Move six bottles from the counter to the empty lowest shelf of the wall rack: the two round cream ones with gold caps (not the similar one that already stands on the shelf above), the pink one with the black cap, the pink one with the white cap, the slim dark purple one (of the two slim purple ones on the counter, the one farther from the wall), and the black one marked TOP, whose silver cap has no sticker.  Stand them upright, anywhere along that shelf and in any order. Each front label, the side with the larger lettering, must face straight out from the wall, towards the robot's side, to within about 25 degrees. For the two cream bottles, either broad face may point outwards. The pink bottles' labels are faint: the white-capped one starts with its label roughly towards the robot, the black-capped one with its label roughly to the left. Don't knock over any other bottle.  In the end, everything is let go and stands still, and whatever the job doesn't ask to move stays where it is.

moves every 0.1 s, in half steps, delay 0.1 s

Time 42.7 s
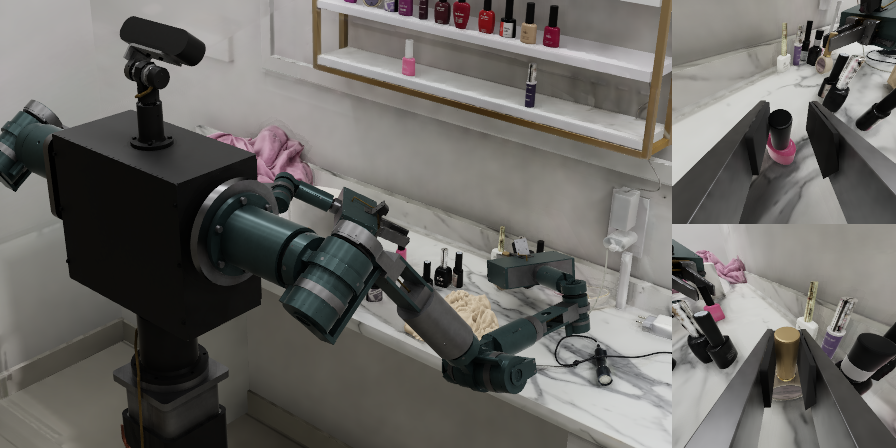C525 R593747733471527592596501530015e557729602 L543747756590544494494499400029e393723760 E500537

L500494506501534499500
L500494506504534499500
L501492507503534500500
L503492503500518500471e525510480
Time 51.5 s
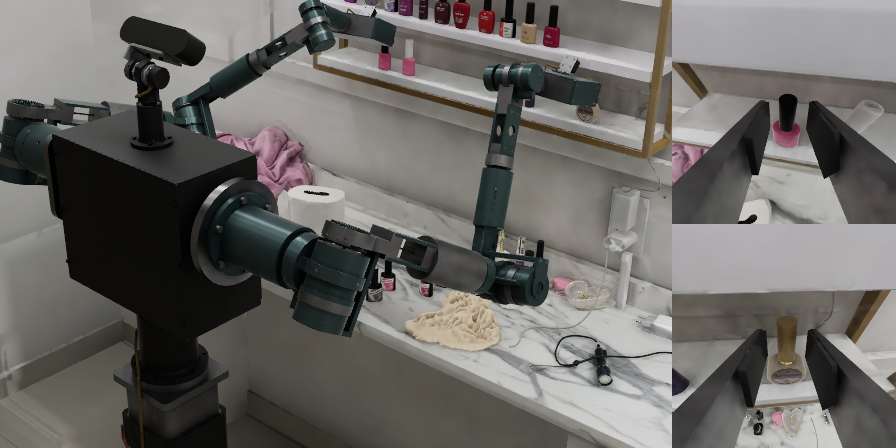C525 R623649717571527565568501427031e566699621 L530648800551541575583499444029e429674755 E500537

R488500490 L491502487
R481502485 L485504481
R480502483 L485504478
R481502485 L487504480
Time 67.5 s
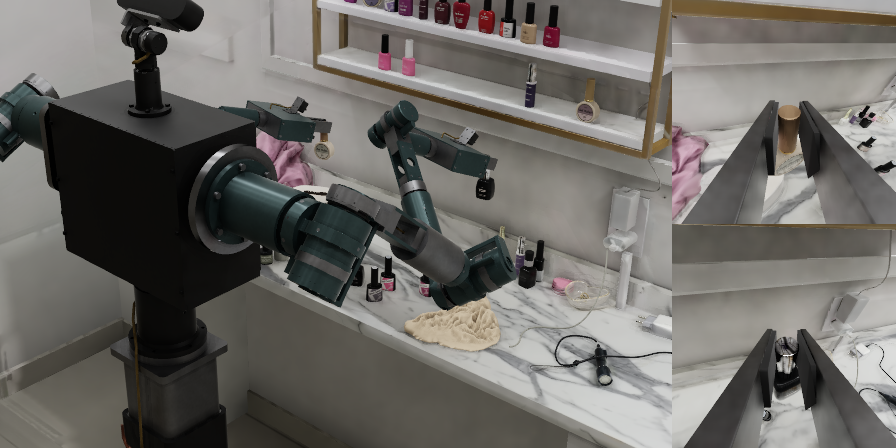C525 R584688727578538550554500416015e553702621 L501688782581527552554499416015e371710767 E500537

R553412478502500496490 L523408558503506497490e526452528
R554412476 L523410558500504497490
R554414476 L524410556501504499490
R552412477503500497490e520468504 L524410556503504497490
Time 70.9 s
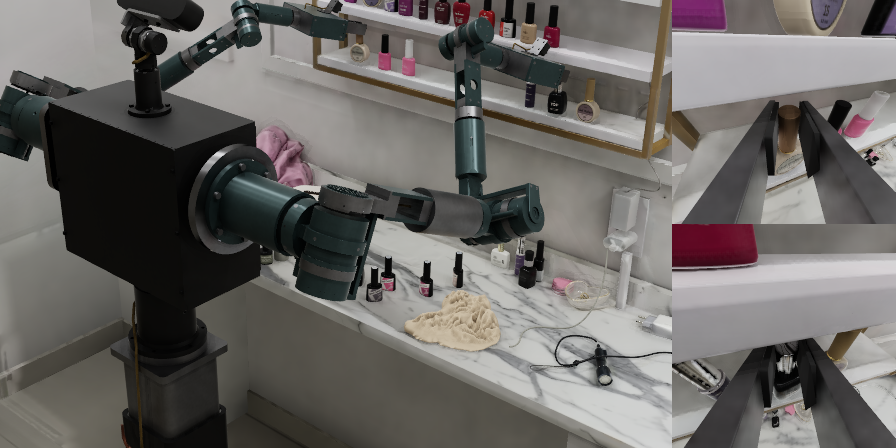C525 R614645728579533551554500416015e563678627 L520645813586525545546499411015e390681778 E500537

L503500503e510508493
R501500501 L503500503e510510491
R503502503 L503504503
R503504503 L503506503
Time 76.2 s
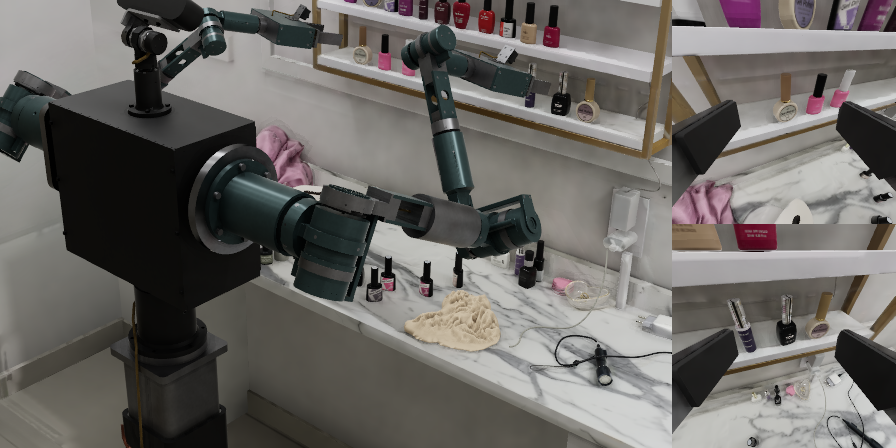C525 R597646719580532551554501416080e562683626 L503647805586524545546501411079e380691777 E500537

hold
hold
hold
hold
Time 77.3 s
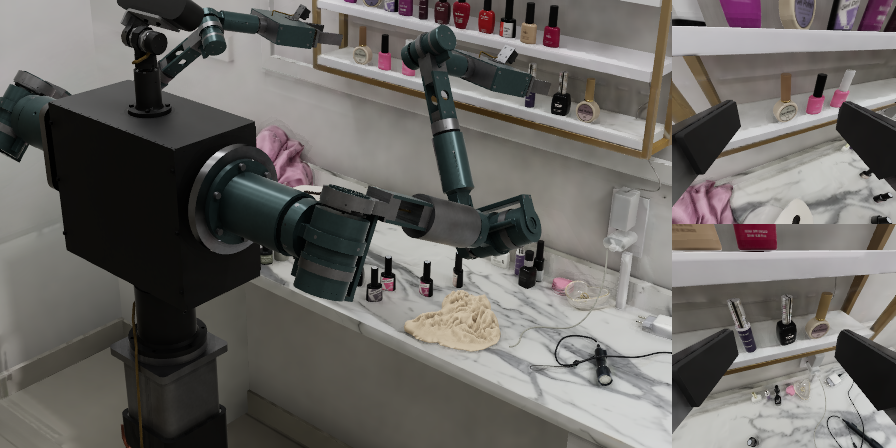C525 R597646719580532551554501416080e562683626 L503647805586524545546501411079e380691777 E500537

done
